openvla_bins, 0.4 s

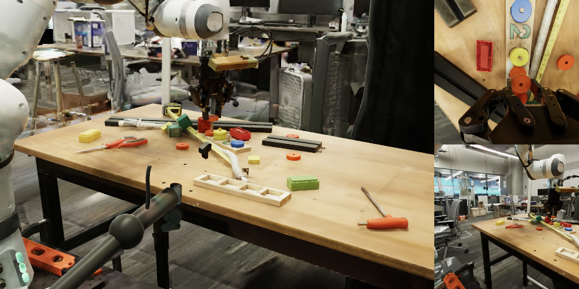R -14 -83 1467, -1 95 31, -82 17 -54, 35. Camera 437, 0 -95 -30

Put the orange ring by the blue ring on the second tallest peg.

128 133 130 128 128 128 38
